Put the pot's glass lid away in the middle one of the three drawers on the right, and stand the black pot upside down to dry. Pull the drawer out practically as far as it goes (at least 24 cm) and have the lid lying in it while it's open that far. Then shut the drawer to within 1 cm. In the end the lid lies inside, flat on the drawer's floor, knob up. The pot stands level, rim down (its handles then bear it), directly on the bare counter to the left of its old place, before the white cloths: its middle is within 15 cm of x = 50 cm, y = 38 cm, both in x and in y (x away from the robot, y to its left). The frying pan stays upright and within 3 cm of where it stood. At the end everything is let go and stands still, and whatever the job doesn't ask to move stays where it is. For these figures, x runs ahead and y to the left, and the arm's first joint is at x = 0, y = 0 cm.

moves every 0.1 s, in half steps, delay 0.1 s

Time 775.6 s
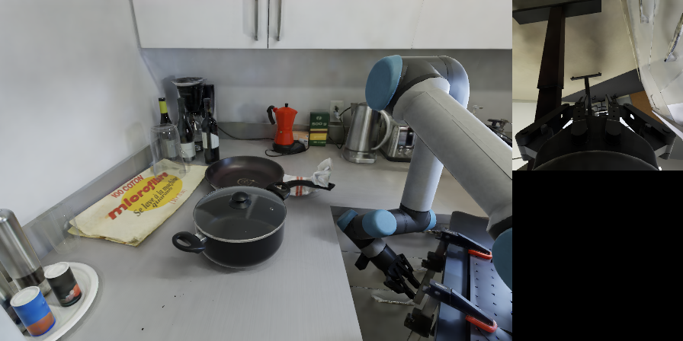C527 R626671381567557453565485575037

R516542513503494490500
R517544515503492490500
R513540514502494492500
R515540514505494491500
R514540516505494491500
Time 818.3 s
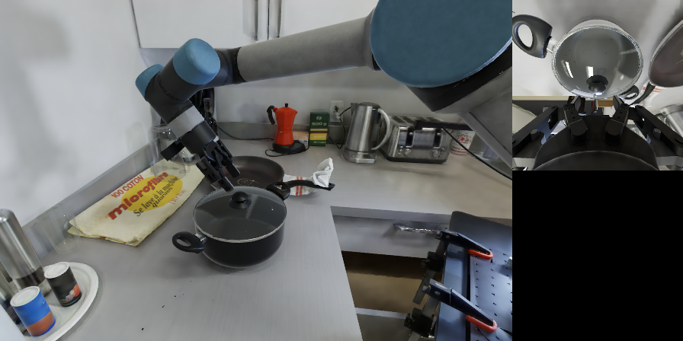C527 R487577387558581492513500599067

R512522499
R512520499
R509518500
R509514500
R509512500
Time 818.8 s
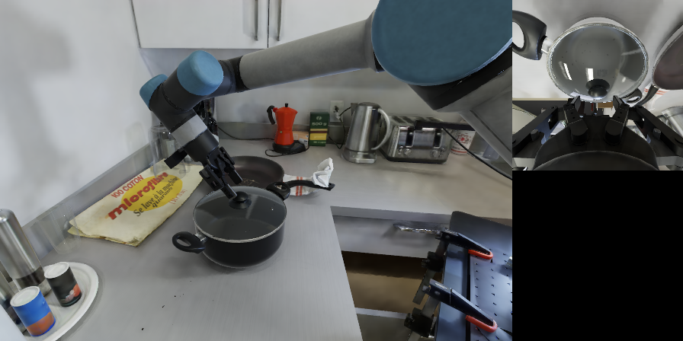C527 R488582386558581492513500599067

R509508500
R509508500
R508506502
R508504502
R508504502
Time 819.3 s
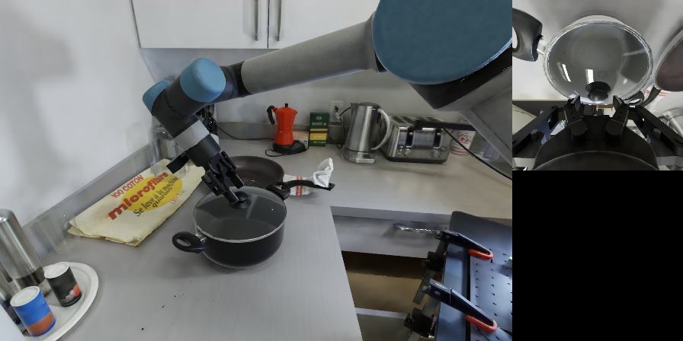C527 R489585386558581492513500599067

R508502502
R508502502
R506500501
R506500501
R505498503
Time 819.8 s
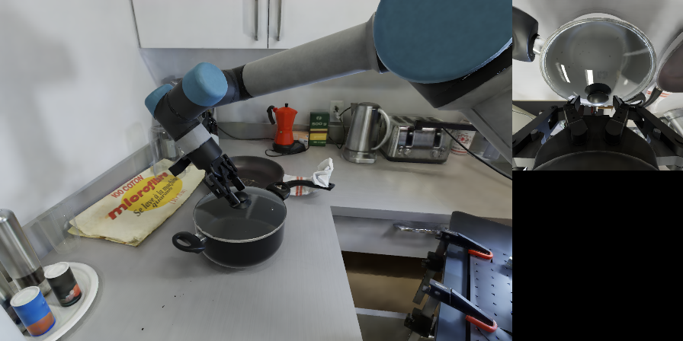C527 R490587386558581492513500599067

R505498503
R505498503
R505498503
R506498501
R506498501
